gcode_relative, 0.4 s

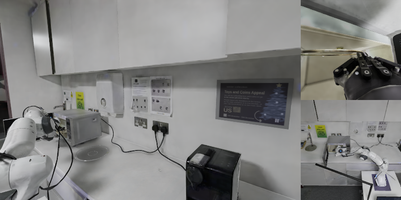R 812 -482 82, 45 -73 -51, 85 52 0, 6. Camera -760 80 555, 63 -77 -13, -78 -63 -1

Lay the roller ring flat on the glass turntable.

G91 G1 X-0.1 Y0.7 Z-0.5 A0.0 B0.0 C0.0 S0.0
